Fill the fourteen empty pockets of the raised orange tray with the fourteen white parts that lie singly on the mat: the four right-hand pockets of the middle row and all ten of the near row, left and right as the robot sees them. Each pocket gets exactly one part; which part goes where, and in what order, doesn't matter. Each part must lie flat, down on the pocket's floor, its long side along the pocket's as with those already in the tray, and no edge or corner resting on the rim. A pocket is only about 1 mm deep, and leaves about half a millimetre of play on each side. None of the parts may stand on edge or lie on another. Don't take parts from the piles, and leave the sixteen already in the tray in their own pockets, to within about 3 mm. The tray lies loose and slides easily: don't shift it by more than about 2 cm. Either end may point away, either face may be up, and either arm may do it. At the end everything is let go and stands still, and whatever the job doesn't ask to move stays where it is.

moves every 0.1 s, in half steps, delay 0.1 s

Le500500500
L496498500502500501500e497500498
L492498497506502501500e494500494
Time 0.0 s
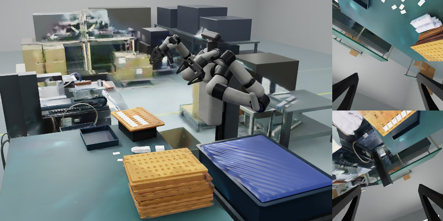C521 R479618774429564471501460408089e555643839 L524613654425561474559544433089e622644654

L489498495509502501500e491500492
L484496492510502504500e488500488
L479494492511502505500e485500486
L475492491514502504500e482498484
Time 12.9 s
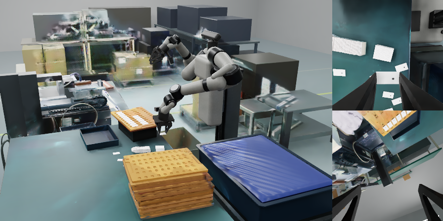C521 R479618774429564471501460408089e555643839 L497689665493597522595500530033e579605636

L420464618514490511500
L421474620516490512500
L423486624517490511500
L424498623516488508500
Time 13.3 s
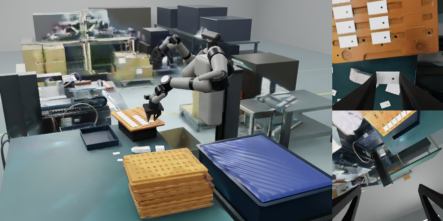C521 R479618774429564471501460408089e555643839 L481681688484594531593504538033e564613638

L426506624515490507500
L425504625515492507500
L430504617513492506500
L437502607509492505500
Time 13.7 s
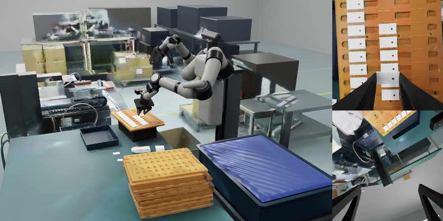C521 R479618774429564471501460408089e555643839 L466681711477589539589504544033e547626647

L449506591505496503500
L453508579
L462518554
L474526538
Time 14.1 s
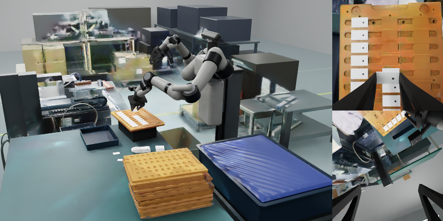C521 R479618774429564471501460408089e555643839 L456682728474587543589503546033e535633659

L489526521
L497526508
L498518499
L499512497
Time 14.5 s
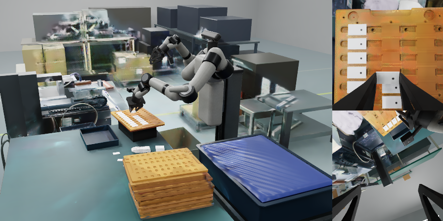C521 R479618774429564471501460408089e555643839 L454685732475587542588503547033e532635663

L498506499
L498506499
L498506499
L498506499
L500506500
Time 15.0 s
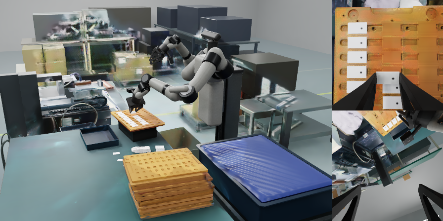C521 R479618774429564471501460408089e555643839 L454686732475587542588503547033e532635663

L500504500
hold
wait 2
L500506504
L500508512499498502500
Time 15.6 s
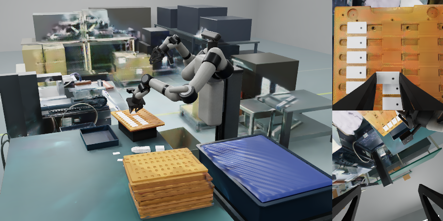C521 R479618774429564471501460408089e555643839 L454686732474587541588504547033e532636664

L502508513
L503506511
L501502503
hold
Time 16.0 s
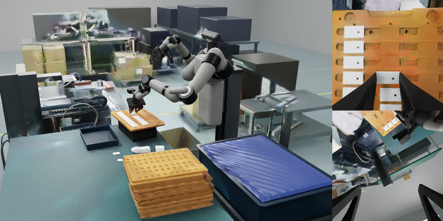C521 R479618774429564471501460408089e555643839 L453688734473587541588505547033e531637665

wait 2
L501506498
L502512497
L502514497
L501514498
L499510497
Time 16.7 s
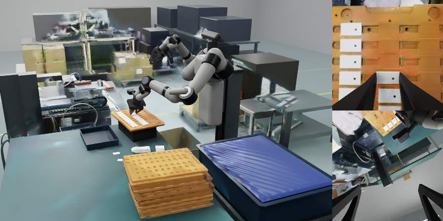C521 R479618774429564471501460408089e555643839 L454690734473587541588504548033e532638665

L502508497
L507508493
L512508488
L514508490
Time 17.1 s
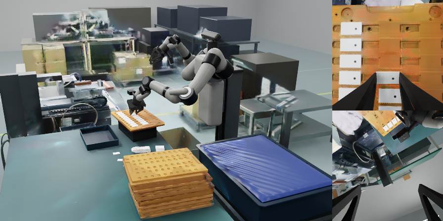C521 R479618774429564471501460408089e555643839 L454690734473587541588505548033e532638665

L512508496
L512506500
L513508501
L512508500
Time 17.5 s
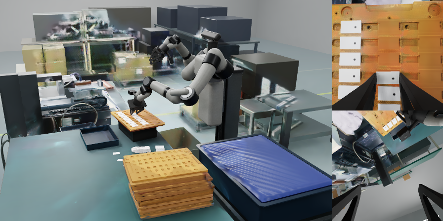C521 R479618774429564471501460408089e555643839 L455690733471587541588506548033e533639664

L510508499
L510508499
L509508501
L507508500
L507506500
L507506500
L506506499
L506506501
L508506503
L508506503
L508506503
L508506503
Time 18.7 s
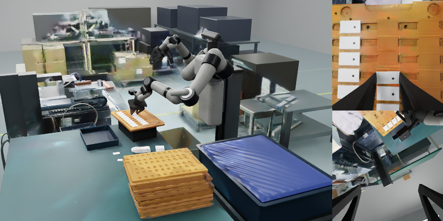C521 R479618774429564471501460408089e555643839 L455690733471587540587507548033e533639664

L506506501
L506506501
L508506503
L508506503
L506506501
L507506504
L507506507
L507506507
L507506507
L509506505
L509506505
L509506505
L507506504
L507506504
L509506505
L505504503500502500500
L502502501
L502502501500500500522
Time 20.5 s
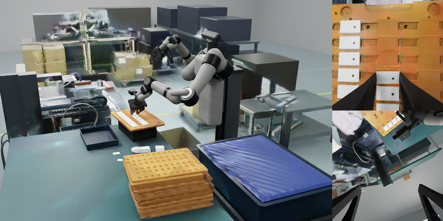C521 R479618774429564471501460408089e555643839 L455690733471587540587507548033e533639664

L502502501501500498522
L500500500501500498513
hold
hold
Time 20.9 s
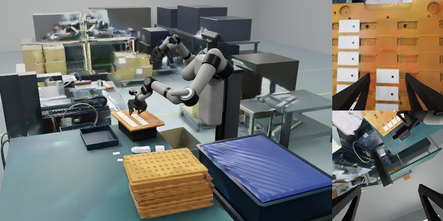C521 R479618774429564471501460408089e555643839 L456690733471587540587508548053e533639664

hold
L499496502
L499490502
L498482499500500500495
L496472495499500502495
L490464466
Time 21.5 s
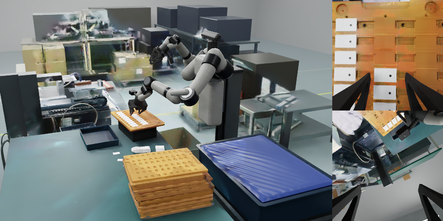C521 R479618774429564471501460408089e555643839 L457690733473588540588505548050e533638663

L481458439
L473466399491504504500
L474474383483510501500
L470478369472514499500
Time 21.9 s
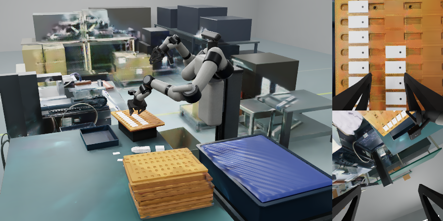C521 R479618774429564471501460408089e555643839 L457687720477589538589503545049e536631657

L472478367469518497500
L472476370467520496500
L471474372464520497500
L472482374465522495500
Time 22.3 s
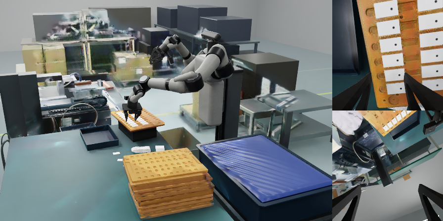C521 R479618774429564471501460408089e555643839 L453686693487597521594505533049e538616653

L473488380465524495500
L475504384465524495500
L477520392466526493500
L477540404469524493500
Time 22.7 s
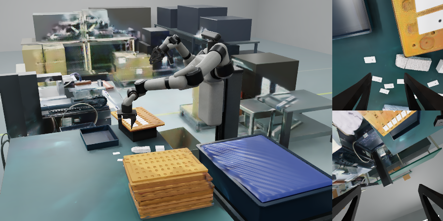C521 R479618774429564471501460408089e555643839 L450687666495600498598505518049e537611655

L479556409472522492500
L483566428478518494500
L483566440484514495500
L478556456491512499500
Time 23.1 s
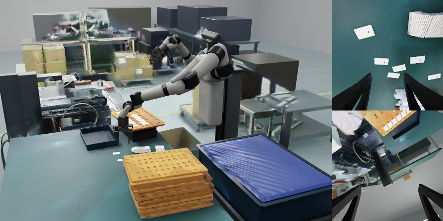C521 R479618774429564471501460408089e555643839 L449700645502598479600499505049e532616660

L476550466496508502500
L480546483500506504500
L483540497501506506500
L483526508502506504500
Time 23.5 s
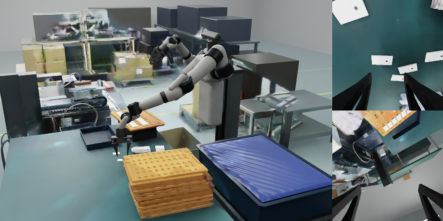C521 R479618774429564471501460408089e555643839 L448712636503597475600498503049e527623666

L484514511502504504500
L484502511501504506500
L484496511500506504500
L486492508500504504500
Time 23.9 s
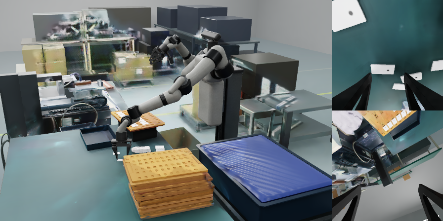C521 R479618774429564471501460408089e555643839 L448714636503597475600498503049e525626668

L486492508
L486492508
L484492507
L487494506
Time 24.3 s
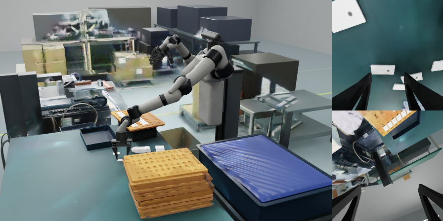C521 R479618774429564471501460408089e555643839 L447714636502597475600498502049e525626668

L491494506
L497498501
hold
hold
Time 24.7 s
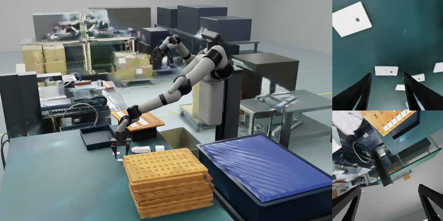C521 R479618774429564471501460408089e555643839 L446714637501597476600499501049e525626669

hold
hold
L500504500500502500500
L503510499500504500500
L504512498500506500500
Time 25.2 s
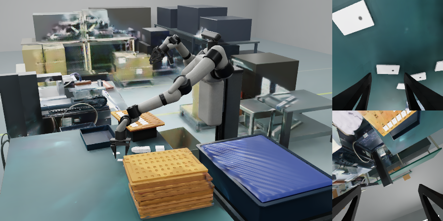C521 R479618774429564471501460408089e555643839 L446714637500597475600500500049e525626669

L506516499
L504512498
L500510500
L503510502
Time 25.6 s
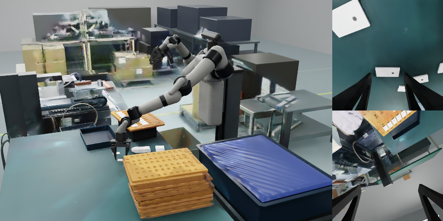C521 R479618774429564471501460408089e555643839 L446715636499597475600500498049e525627668

L506512506
L505508503
L502504501
L502504501
